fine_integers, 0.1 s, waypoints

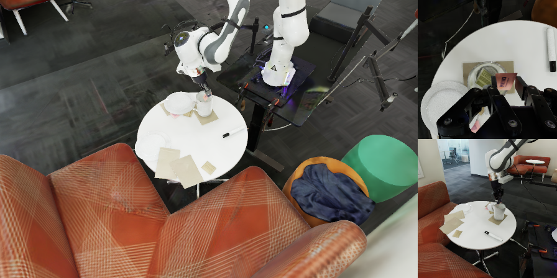R 427 -170 180, -27 14 -95, 45 90 0, 32. Camera 1084 396 1027, -43 -36 -83, -64 77 -1
42729,-17004,17958,-6492,-27618,-998,3234

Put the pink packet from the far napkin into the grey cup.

41923,-18921,19328,-5720,-27654,-940,0
